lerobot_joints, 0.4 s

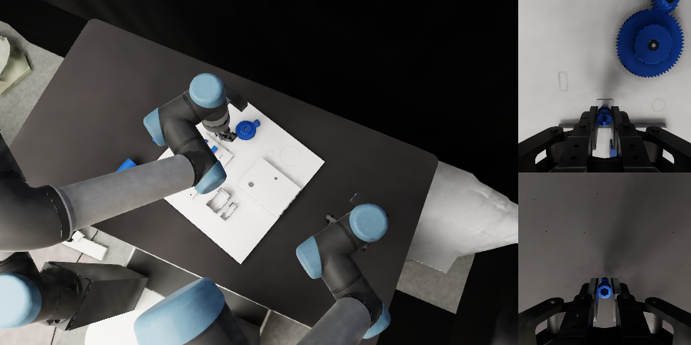R joints -215 -77 126 -139 -90 -18, 445 -400 45, 0 0 -100, -29 -96 0, 11. L joints -214 -60 100 -130 -90 -17, 583 21 48, 0 0 -100, -30 -95 0, 12. Camera 269 -231 1130, 22 9 -97, 39 -92 0
{"right_j1.pos": -215.2, "right_j2.pos": -76.9, "right_j3.pos": 126.4, "right_j4.pos": -139.1, "right_j5.pos": -89.8, "right_j6.pos": -18.3, "right_grip.pos": 13, "left_j1.pos": -213.9, "left_j2.pos": -60.4, "left_j3.pos": 100.2, "left_j4.pos": -129.9, "left_j5.pos": -89.9, "left_j6.pos": -16.5, "left_grip.pos": 14}

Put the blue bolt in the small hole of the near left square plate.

{"right_j1.pos": -215.3, "right_j2.pos": -78.1, "right_j3.pos": 126.0, "right_j4.pos": -137.6, "right_j5.pos": -89.8, "right_j6.pos": -18.3, "right_grip.pos": 0, "left_j1.pos": -213.9, "left_j2.pos": -60.4, "left_j3.pos": 100.3, "left_j4.pos": -130.0, "left_j5.pos": -89.9, "left_j6.pos": -16.5, "left_grip.pos": 0}
